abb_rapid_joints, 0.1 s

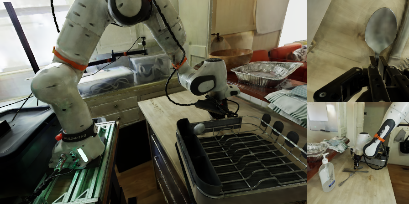R joints 8 39 -1 -113 1 163 -26, 649 78 23, 19 1 -98, -52 85 -9, 8. Camera 282 -544 507, 5 90 -44, 99 -11 -11
MoveAbsJ [8.4,39.1,-1.4,-112.6,1.1,163.1,-26.4], vmax, fine, tool0;
g_MoveTo 7.6;

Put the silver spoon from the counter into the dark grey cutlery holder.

MoveAbsJ [11.0,30.8,-4.0,-113.7,-2.4,152.3,-26.8], vmax, fine, tool0;
g_MoveTo 0.0;
